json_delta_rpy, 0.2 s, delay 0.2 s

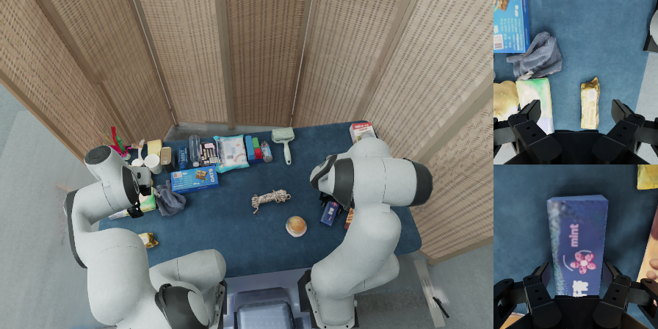R 325 -315 21, -20 10 -97, -47 -88 0, 63. L 265 439 288, 0 0 -100, -99 -17 0, 85. Camera -147 45 1253, 50 1 -87, -3 -100 -3

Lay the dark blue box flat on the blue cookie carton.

{"right": {"position": {"x": 0.2, "y": -2.0, "z": -0.9}, "grip": 0.08}}
